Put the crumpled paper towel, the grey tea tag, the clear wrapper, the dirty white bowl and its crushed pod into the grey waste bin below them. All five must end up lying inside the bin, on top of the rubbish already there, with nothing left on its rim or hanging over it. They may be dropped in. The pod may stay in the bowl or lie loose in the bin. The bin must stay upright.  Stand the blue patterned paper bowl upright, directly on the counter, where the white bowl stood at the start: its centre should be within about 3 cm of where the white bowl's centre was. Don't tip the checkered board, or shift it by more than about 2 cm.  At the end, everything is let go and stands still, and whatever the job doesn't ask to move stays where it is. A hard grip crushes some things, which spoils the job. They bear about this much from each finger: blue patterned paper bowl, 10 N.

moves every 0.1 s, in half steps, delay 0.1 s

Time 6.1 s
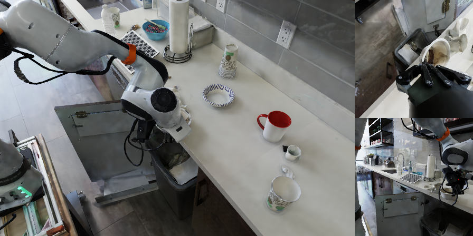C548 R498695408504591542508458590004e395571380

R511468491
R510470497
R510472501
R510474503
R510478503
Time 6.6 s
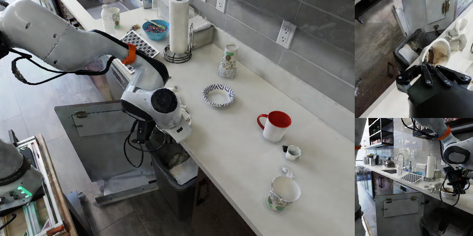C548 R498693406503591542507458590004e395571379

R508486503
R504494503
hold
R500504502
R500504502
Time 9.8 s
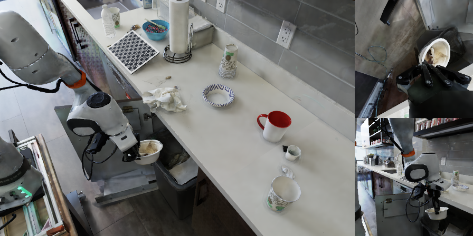C548 R464718390523597503522492597004e385567378

R540706521488512496496
R571690544497512490496
R595678561504512484496
R625644579513510476496
R645616590518510470496
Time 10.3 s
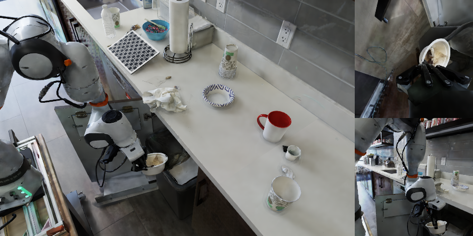C548 R469747396526597496524497597004e411588393

R660588598525508465496
R668570601527506463496
R663558594529504466496
R654552587527504467496
R628544568522506473496
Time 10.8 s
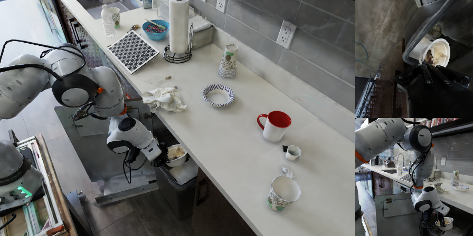C548 R496762416546588509523479595004e426614395

R606536553519506476496
R570526532514506484496
R544518516510504489496
R526510501507504495540
R519504496504504497540
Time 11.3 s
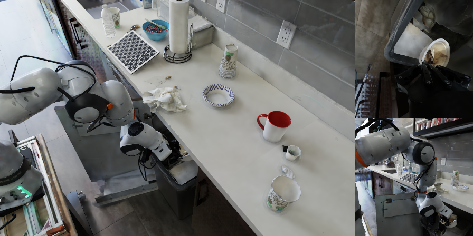C548 R510767425555582515520469593004e430628394

R513500494504504499540
R509500493504504499540
R505504493504504499536
R503504494502502500527
R501506496500500500519
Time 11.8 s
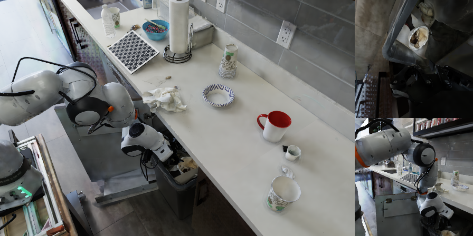C548 R512767425556581516522467592045e431630393

R500502500500498500510
hold
Re497498508
Re497496510
hold
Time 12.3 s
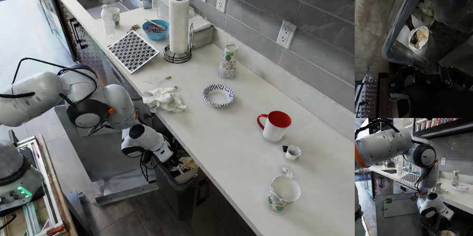C548 R512768425556581517521466592060e431630392

R499500496
hold
R496500501
R496500501
hold
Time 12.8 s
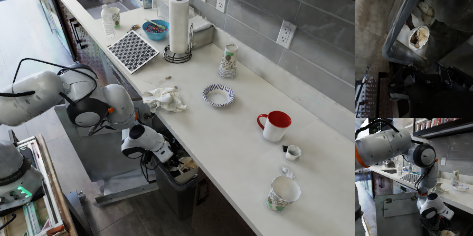C548 R512768425557581517521466592060e431631393

hold
hold
hold
hold
hold
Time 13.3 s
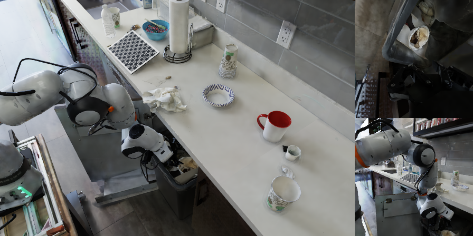C548 R512768425557581516521467592060e431631393

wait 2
R479484491495496507528
R458472480490492515528
R424446464482486528526
R398420448475478537516
R377388441470470544508
